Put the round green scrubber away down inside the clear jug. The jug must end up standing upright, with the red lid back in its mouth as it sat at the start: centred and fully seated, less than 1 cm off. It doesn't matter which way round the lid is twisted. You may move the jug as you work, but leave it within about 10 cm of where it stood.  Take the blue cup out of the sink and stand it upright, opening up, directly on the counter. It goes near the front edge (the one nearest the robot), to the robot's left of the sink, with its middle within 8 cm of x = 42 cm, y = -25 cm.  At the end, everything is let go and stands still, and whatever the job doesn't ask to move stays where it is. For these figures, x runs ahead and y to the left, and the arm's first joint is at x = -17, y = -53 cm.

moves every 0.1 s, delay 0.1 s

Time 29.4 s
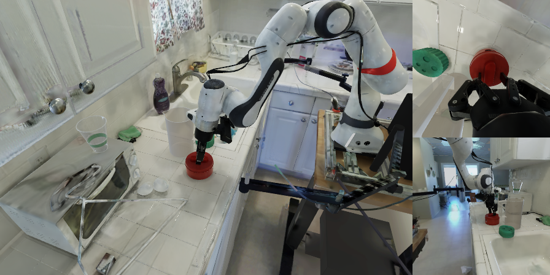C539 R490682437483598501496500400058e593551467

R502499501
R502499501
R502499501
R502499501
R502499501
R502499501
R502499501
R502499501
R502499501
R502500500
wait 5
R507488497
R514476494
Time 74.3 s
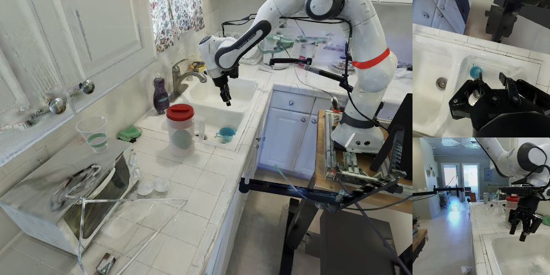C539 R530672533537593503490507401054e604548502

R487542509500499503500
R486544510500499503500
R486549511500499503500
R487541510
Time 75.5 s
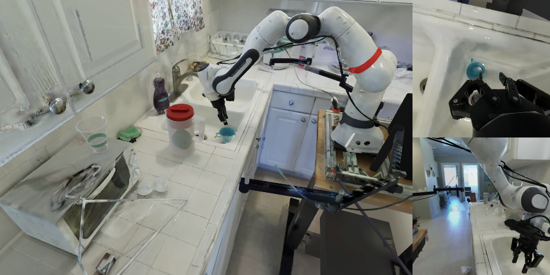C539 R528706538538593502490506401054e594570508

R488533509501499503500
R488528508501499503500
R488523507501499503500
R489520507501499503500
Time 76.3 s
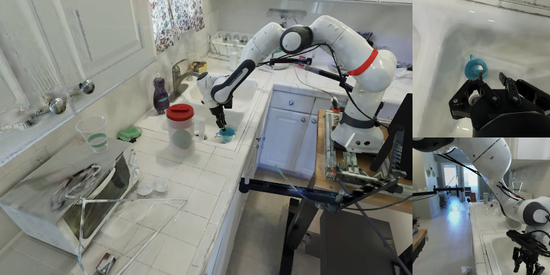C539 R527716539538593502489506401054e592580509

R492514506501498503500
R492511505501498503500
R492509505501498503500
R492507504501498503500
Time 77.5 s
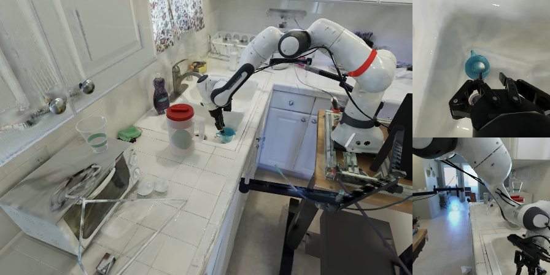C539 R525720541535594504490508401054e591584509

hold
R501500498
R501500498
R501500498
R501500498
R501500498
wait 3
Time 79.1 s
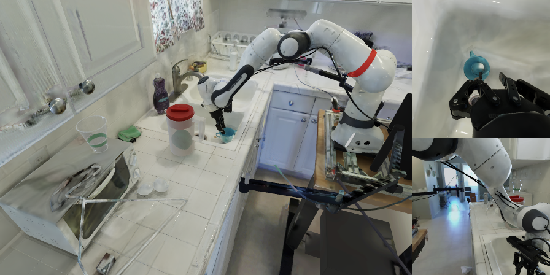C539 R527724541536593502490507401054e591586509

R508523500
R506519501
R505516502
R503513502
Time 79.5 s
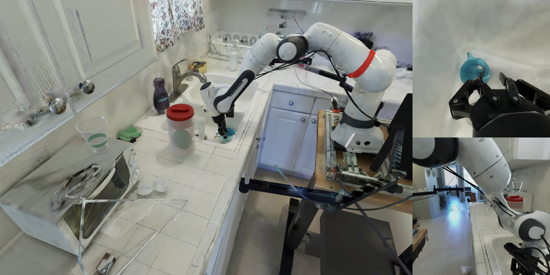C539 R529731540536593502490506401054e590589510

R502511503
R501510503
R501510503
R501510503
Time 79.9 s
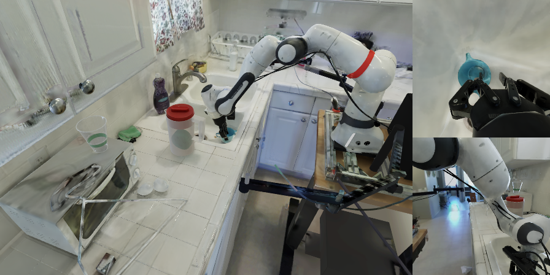C539 R531734540536593502490506401054e590591510

R501510504
R500510504
R499507504
R498505504
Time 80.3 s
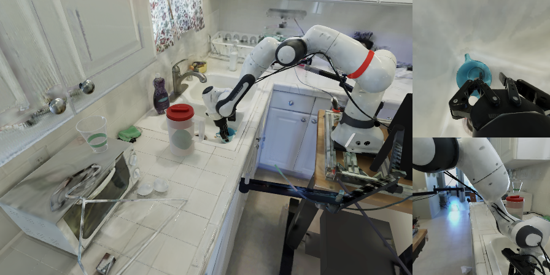C539 R532737540536593501490506401054e590592510

R497503504
R496502504
R496501504
R497501504
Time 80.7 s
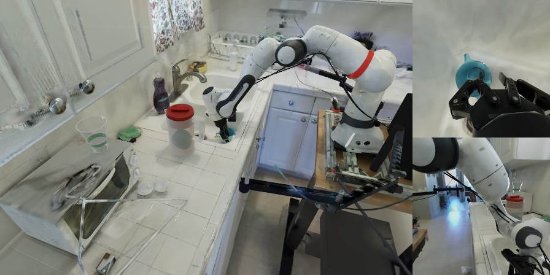C539 R532737540535593502490506401054e590593510

R498502504501499500460
R499502503501499500460
R499501501501500500460
R500501500500500500460
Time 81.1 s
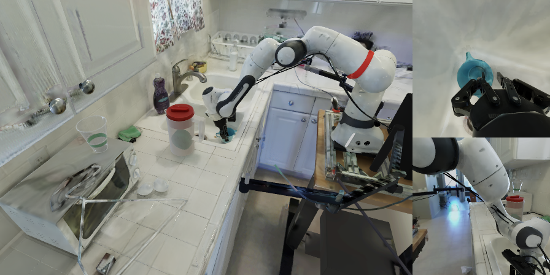C539 R532737541535594503491507401031e590593510

R500500499500501500469
R500499499500501500479
R500499499500501500489
R502500497499501500493
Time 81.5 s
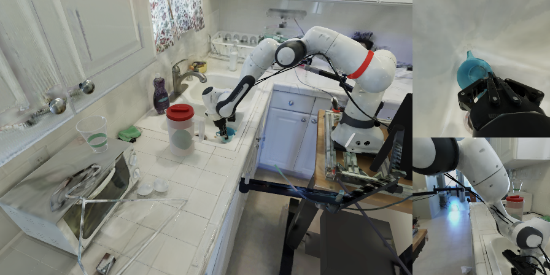C539 R531737542535594504491508401006e590593510

R503501496499500500494
R503501496499500500494
R503501496
R503501496
R503501496
R503501496
R503501496
R503501496
R503501496
R503501496
R503501496
R503501496
R503501496
R503501496
R503501496
R503501496
R503501496
R503501496
R503501496
R503492495
R502483493
R500461488500498500494
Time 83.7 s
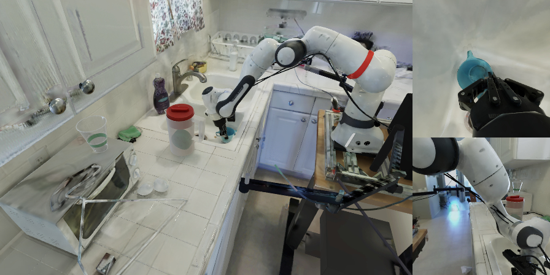C539 R531737541535594504491508401006e590592510

R498441484500495500495
R497423482502492500495
R498410483503490500495
R504427490503492499495
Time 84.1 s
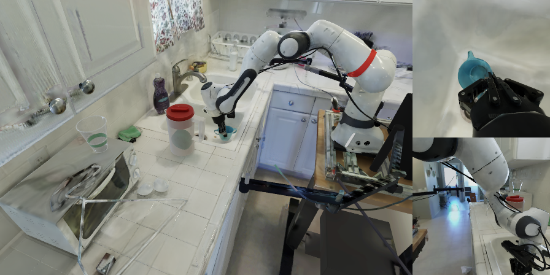C539 R528726536533594504495506400005e591583509

R508426490504492498495
R510426489504491497495
R509420484504489497495
R507414480504487498495
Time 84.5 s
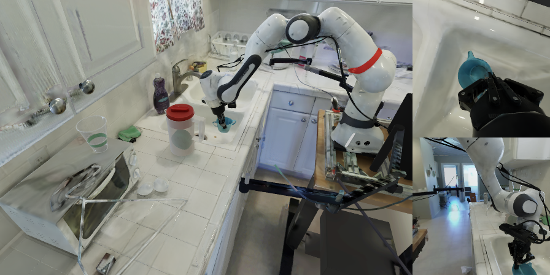C539 R526705530531595508503508400005e595565505

R508432486504489498495
R512435479505487498495
R515438472505484498495
R517447464505482498495
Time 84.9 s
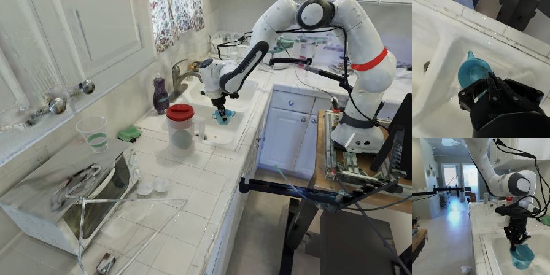C539 R525690524529595513512510401005e599553500

R517453461505482498495
R518459462506483499495
R515468476505487499495
R515475476505487500495
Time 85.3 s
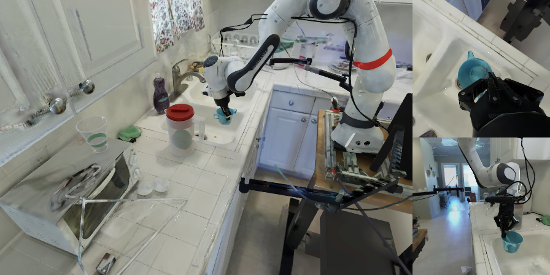C539 R529679508527594522530513406005e604543492

R514481474505487501495
R513484467505485502495
R509485474504489502495
R507485472504489503495
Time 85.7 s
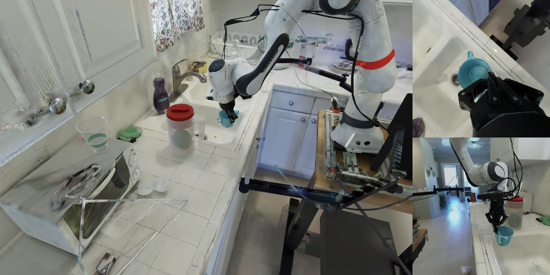C539 R533678497525593528543515411005e606538487

R505485471504489503495
R505486466505488503495
R503486474504491503495
R499487471504492504495
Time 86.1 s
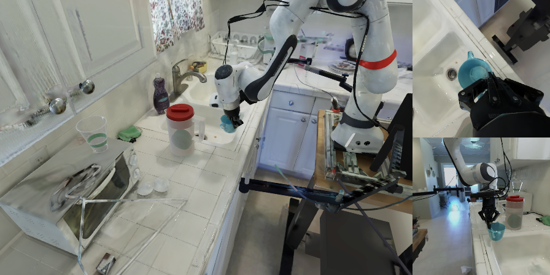C539 R535677486521592532553517417005e608536482

R495487470504493504495
R493487465504492504495
R493487473503494503495
R488487472503496503495
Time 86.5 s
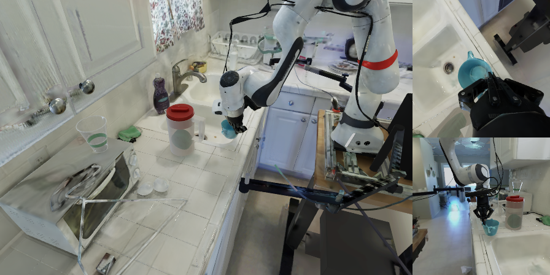C539 R535677474517592535560519422005e608535478

R484488472503497502495
R480488468504497502495
R480489476504498502495e493504482
R476491474504500501495e489509482
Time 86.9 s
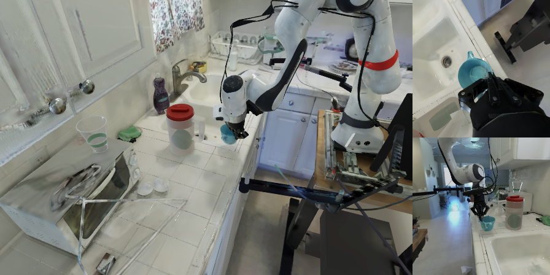C539 R533676465514593535562520424005e607535474

R473492473503501500495
R469493468503502500495
R473495475502503499495
R473501473502503499495
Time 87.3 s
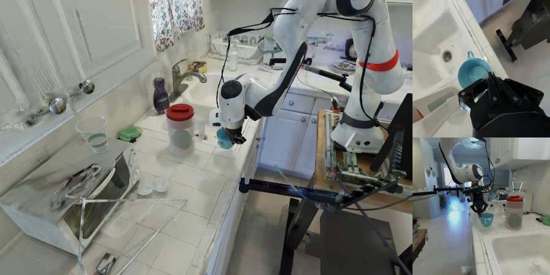C539 R528675454511592537564522426005e603538470

R474505473501503499495
R474507472501503499495
R478505478502503499495
R483508487502503499495
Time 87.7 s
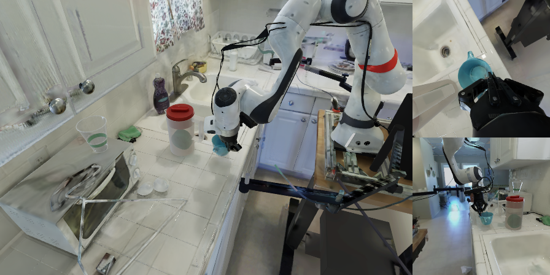C539 R523678445511592537564522426005e599543467

R487511496502503499495
R489511502502503499495
R489510505503503499495
R489508505503502500495
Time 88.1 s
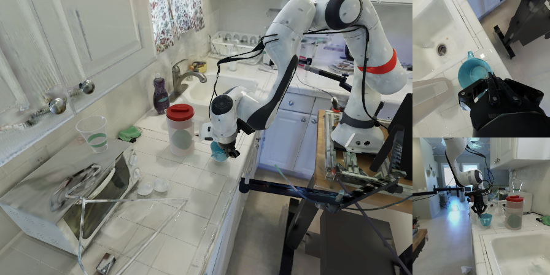C539 R522682443513592536563520425005e596547466

R488505504503502501495
R488503504503501501495
R487503504503501502495
R487503504503501502495
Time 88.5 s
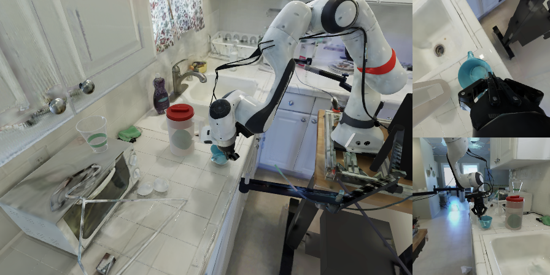C539 R523686443515592536563519425005e594549466

R487502504503501502495
R487500503503501502495
R487498503503501502495
R487496504502501502495
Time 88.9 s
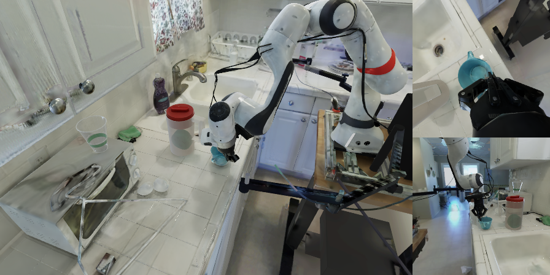C539 R523688443515592536563520425005e593551466

R487495504502501502495
R487495505502501502495
R489495504
R494497502502500501539
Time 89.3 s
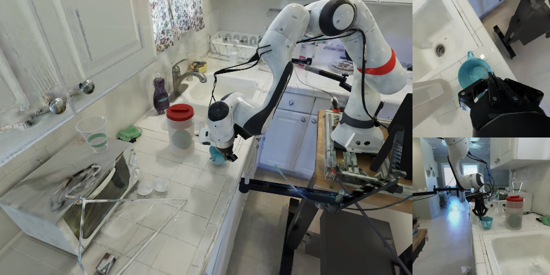C539 R520687444514592537562521424005e593551465

R498499500501500500539
R501500500501500499538
R502500501501500499528
R502500502501500499518
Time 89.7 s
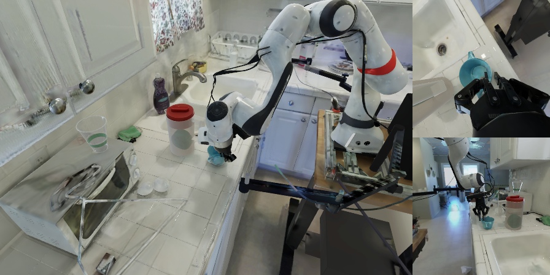C539 R519687444513592538562522425030e593551464

R502500501500500500509
R501499501
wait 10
R499488496
R498476491
R503457492500500500508
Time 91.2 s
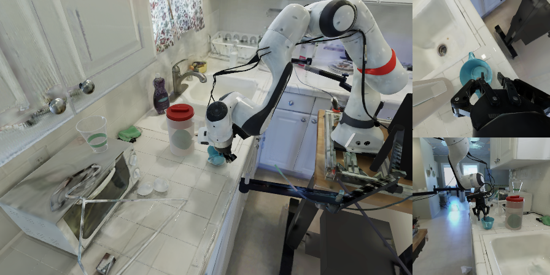C539 R519686444513591538562523425044e593550464

R510442495500500499508
R523437507500501498521
R535437519499501497514
R543441528499500497526
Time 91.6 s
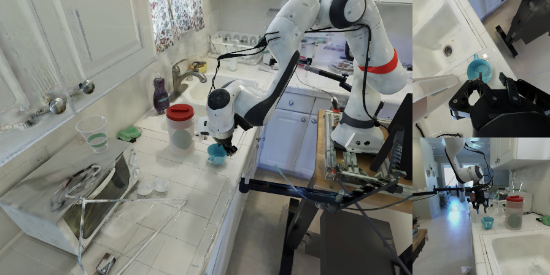C539 R520669444511591540561525425064e601542465

R548444533498499497516
R545453529498499497521
R539460522498498497513
R528475511498498497506
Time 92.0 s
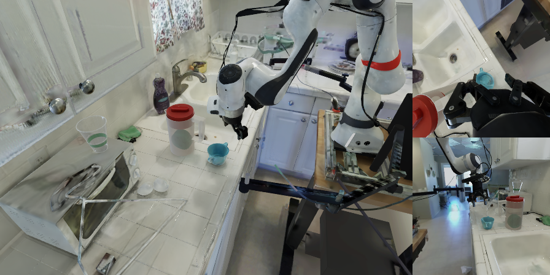C539 R529655454512591540560526424088e613530467

R519487502497498498500
R512495496497498498500
R507499494496499498500
R504500494496499498500
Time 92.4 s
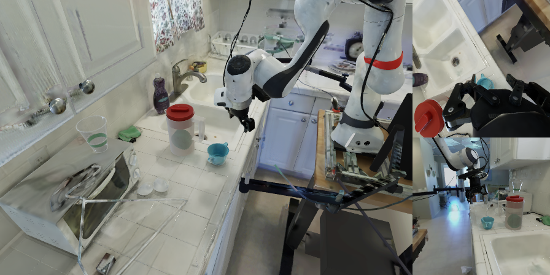C539 R534651456512590542561526425088e619526467

R502500494495499498500
R501499495496499499500
R499499496497499499500
R499499497
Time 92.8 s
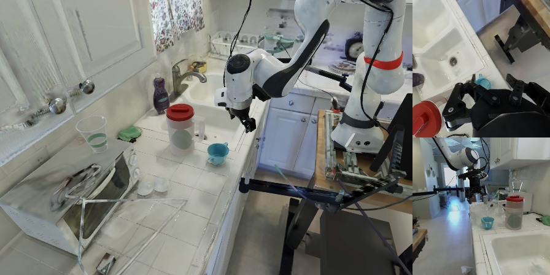C539 R534651455514591539562523425088e619526467

R499500498
hold
hold
hold
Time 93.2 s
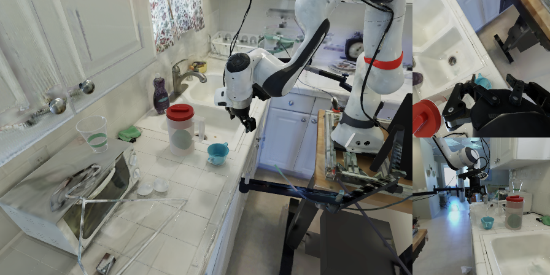C539 R534651454514591538562522425088e619526467

hold
hold
hold
hold
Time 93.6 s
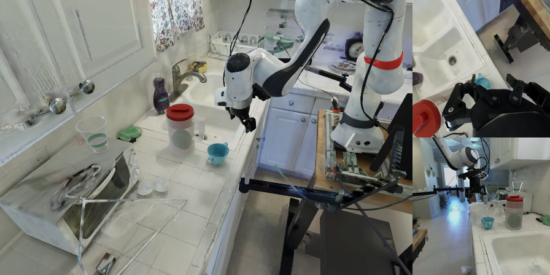C539 R534651454514591538562522425088e619526467

hold
hold
hold
hold
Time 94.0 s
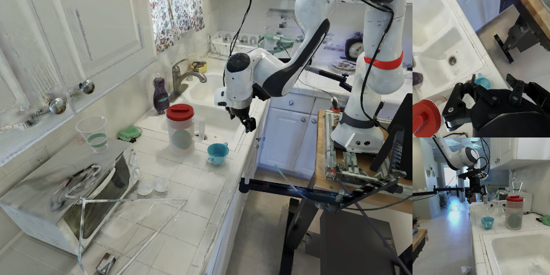C539 R534651454514591538562522425088e619526467

hold
hold
hold
hold
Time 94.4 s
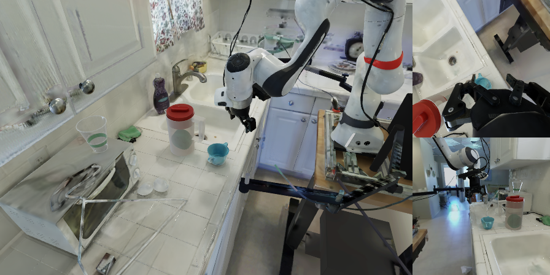C539 R534651454514591538562522425088e619526467

done
